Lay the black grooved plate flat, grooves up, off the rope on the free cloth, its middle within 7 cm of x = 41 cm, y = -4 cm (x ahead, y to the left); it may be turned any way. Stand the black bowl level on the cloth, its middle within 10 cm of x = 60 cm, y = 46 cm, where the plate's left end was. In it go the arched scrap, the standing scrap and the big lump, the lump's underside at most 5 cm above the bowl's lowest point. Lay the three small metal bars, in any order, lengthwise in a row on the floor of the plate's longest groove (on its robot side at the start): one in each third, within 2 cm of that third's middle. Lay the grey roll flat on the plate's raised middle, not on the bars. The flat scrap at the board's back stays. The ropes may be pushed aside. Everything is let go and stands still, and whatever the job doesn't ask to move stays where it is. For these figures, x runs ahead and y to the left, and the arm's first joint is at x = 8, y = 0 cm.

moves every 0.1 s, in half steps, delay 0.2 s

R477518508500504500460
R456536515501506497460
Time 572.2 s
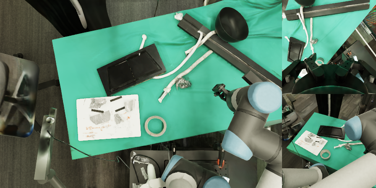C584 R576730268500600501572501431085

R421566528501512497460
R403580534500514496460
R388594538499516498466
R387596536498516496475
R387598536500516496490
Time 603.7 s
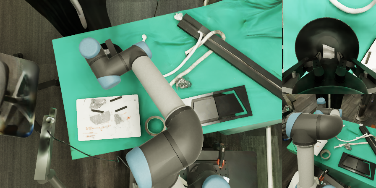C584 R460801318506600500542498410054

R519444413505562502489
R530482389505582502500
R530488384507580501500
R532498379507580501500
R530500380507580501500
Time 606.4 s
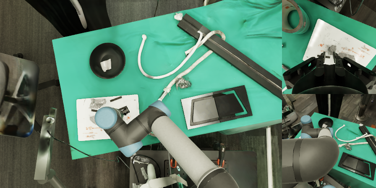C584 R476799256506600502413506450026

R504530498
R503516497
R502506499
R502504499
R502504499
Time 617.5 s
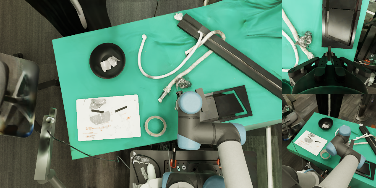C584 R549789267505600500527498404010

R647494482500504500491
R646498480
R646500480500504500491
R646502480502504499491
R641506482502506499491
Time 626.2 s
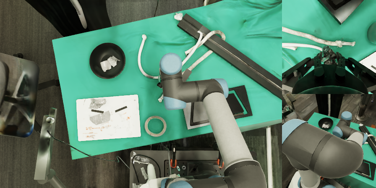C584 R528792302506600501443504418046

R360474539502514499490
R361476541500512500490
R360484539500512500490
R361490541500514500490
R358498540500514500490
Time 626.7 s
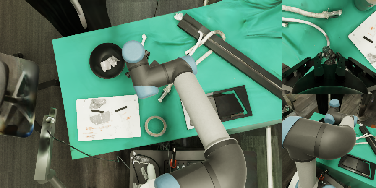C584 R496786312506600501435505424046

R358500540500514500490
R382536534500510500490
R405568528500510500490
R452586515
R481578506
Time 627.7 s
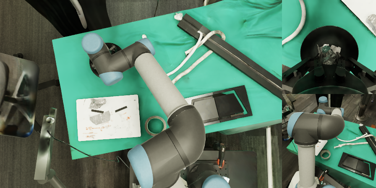C584 R463801322506600501426505433046

R500504500
R500504500
hold
hold
hold
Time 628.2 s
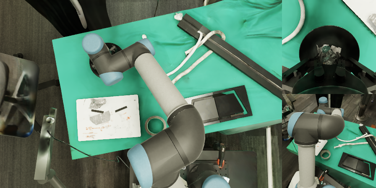C584 R463802322506600501426505433046

hold
R500500500500500500514
R500500500500500500512
R500500500500500500512
R500500500500500500507
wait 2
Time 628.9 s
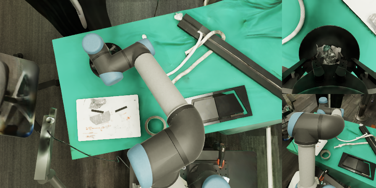C584 R463802322506600500426505433058

hold
R500472500
R498446501
R495402498
R491378495
R484386454501486502460
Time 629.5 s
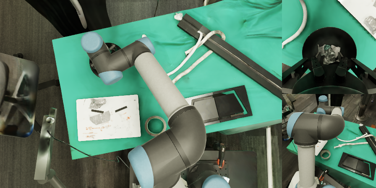C584 R463797322506600500426505433058

R478412416501472502460
R475454378500460500460
R475478369500456500477
R478514365498456501492
R481528366498458501500
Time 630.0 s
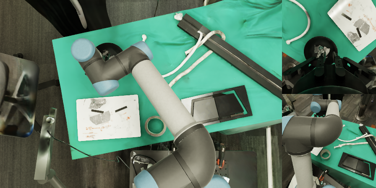C584 R459779306506600500439504421021

R482552375498462501500
R485564380500462500500
R487574390500464500500
R487572396500466500500
R490556417498474501500
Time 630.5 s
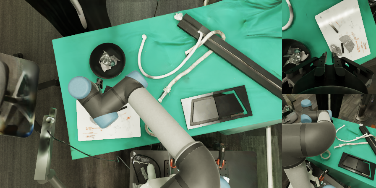C584 R455790278506600501467503406017

R492544436498480501500
R496522467500490500500
R499510483
hold
hold
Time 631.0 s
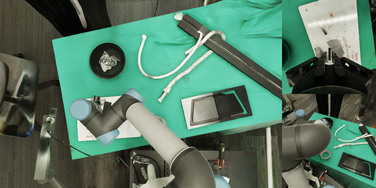C584 R453801263506600501483502401017

hold
hold
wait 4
R500520500
R500540500
R500550500
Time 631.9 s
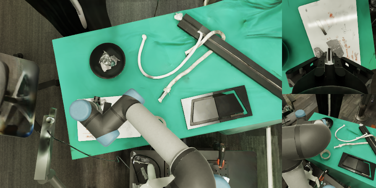C584 R453801263506600501483502401017

R502544499
R502526499
R502514499
R502506499
R500506500
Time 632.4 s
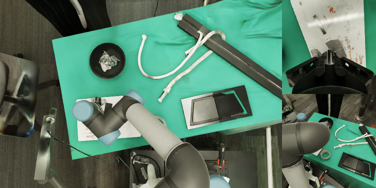C584 R453809263506600501483502401017

R500504500
hold
hold
hold
R500500500500500500483
R500500500500500500483
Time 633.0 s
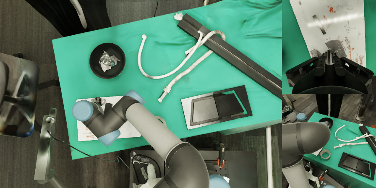C584 R453809263506600501483502401017

R500500500500500500484
R502500499500500500491
R500500500500500500491
R502500499500500500491
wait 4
R500482500
R499466498
R528450499500496500491
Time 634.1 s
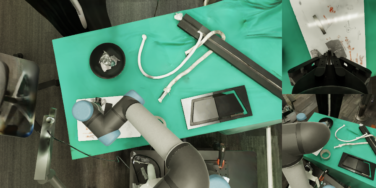C584 R453809263506600501483502401009

R557446497
R602448495498492501491
R626454493498490501491
R644458494498488501491
R642458495501488502491
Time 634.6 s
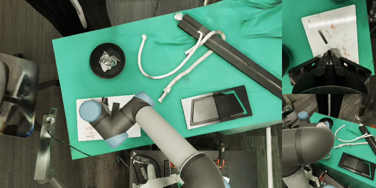C584 R465799262506600500486501401009

R644462494501488502491
R643464492501488502491
R645472493500490500491
R645476493500490500491
R647486492500488500491
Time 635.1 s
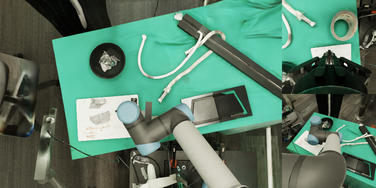C584 R498791260505600501496501400009

R647490492498488501491
R647494492498488501491
R647494492498488501491
R646496491500488500491
R646496491500488500491
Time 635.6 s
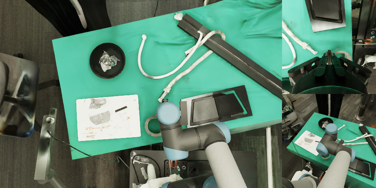C584 R531789259505600500505500400009

R647498492500490500491
R647500492501488502491
R646502491500488500491
R646504491498488501491
R642508490498488501491
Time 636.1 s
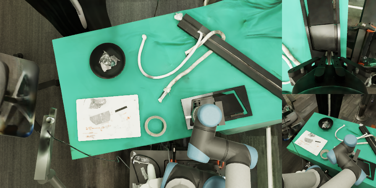C584 R565788257505600500514500401009

R637512493498488501491
R593526494500492500491
R553540496
R514532498
R506514499
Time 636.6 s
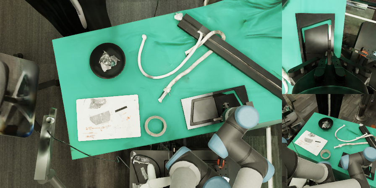C584 R593791256505600499521498402009

hold
hold
R500508500
R502516499
R502514499
R502506499
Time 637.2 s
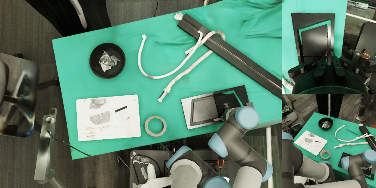C584 R595795255505600500521499402009

hold
hold
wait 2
R500500500500500500514
R500500500500500500507
R500500500500500500507
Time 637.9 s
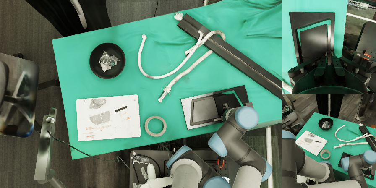C584 R595796255505600500522499402009

hold
hold
hold
hold
R498486501
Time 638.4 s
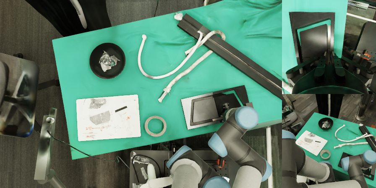C584 R595796255505600500522499402016

R498474501
R467464504500498500500
R435466507
R391472511502496499500
R372480512502494499500
R357486512502494499500
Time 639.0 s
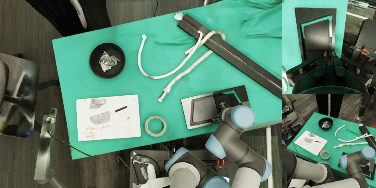C584 R587791256504600499523498403016

R355486513500494500500
R355490513500496500500
R356494515499494498500
R356500515501494497500
R356504515501494497500
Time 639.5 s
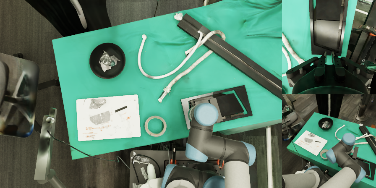C584 R558788258504600500527499404016

R355506513500494500500
R355506513
R355508513500494500500
R354512516
R356522515502494499500
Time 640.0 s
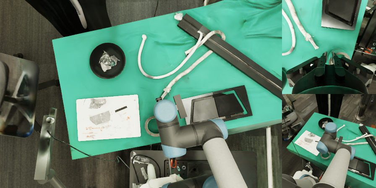C584 R526789261505600500531498405016

R356528515502494499500
R361534513500494500500
R364536514500494500500
R391530511
R414524509
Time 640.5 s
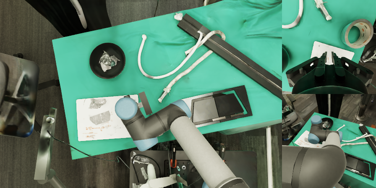C584 R490795264506600501536499407016

R458512503
R481506502
hold
hold
hold
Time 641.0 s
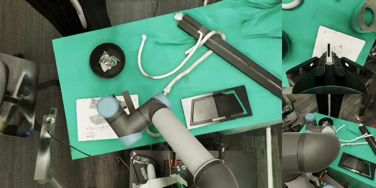C584 R477799265506600501537499407016

R501514502
R504530505
R506538504
R505534502
R504528498
R504526498
R504516498
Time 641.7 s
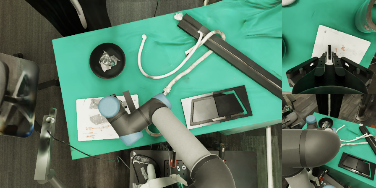C584 R477805266505600501537499407016

R504510498
R504504498
R502504499
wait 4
R502500499500498500484
R503500501500498500484
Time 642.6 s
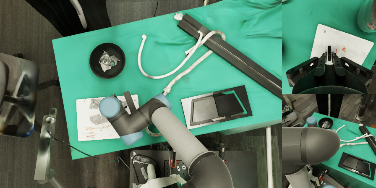C584 R477808266505600501537499407016

R503500501500500500485
R500500500500500500491
R500500500500500500491
R500500500500500500491
hold
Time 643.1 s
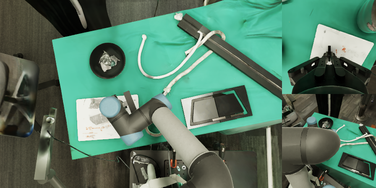C584 R478808266505600501537499407009

hold
R500482500
R497466499
R522448495
R545442493500502500491
R588440486500504500491
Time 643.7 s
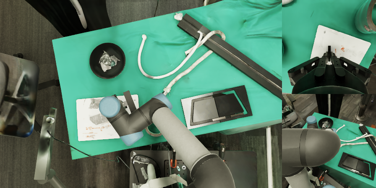C584 R478804266506600501537498407009

R608442483501506502491
R627450477503508501491
R630456478503508501491
R634470476500508500491
R635478478501506502491
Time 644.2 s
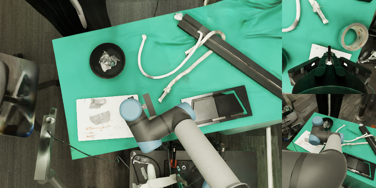C584 R500793262506600500534498406009

R634488476501506502491
R636492476501506502491
R636496476500506500491
R636498477500506500491
R636500477503506501491
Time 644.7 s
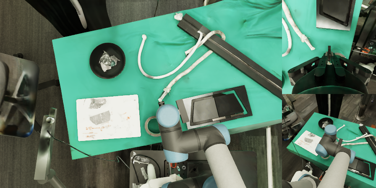C584 R531790256505600500528498404009

R636502477501508502491
R630508478501508502491
R622512479500508500491
R581528486
R545538493
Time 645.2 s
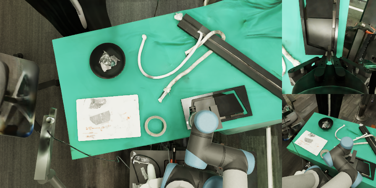C584 R562791251504600499523498403009

R511530500
R504512500
hold
hold
hold
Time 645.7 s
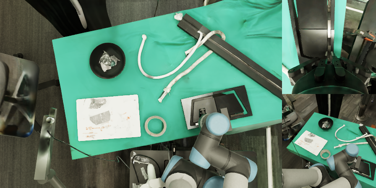C584 R570796250505600500521499402009

R500506500
R499514498
R499512498
R499506498
hold
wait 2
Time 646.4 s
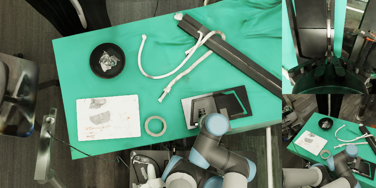C584 R570798249505600500521499402009

hold
R501498502500498500514
R501498502500498500507
R500498500500498500507
hold
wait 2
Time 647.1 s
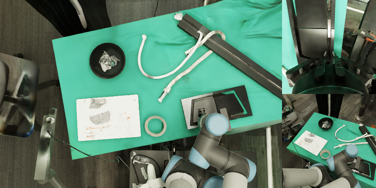C584 R570798250505600500522499403017

hold
R500488500
R500474500
R467460505500500500515
R434456509502500499515
R389460516502500499515
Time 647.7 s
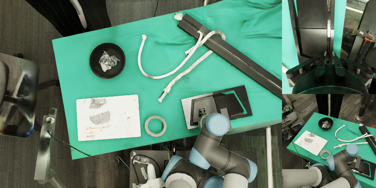C584 R569795249504600500522499403017

R370468517
R354480520
R352486521501502497500
R355498522
R357506521
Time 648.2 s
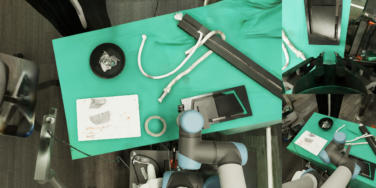C584 R547788252505600500522499403032

R385512517
R410510513
R455504507
R479502503
hold
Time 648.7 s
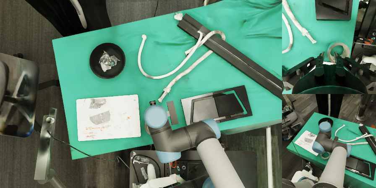C584 R518789257506600500522499402032

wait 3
R502518499
R503536497
R503546497
R504542498
R504538498
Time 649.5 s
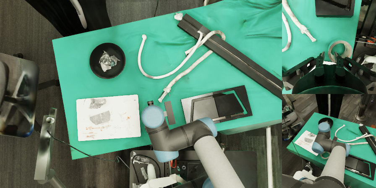C584 R516793257506600501522500402032

R504538498
R502524499
R502512499
hold
hold
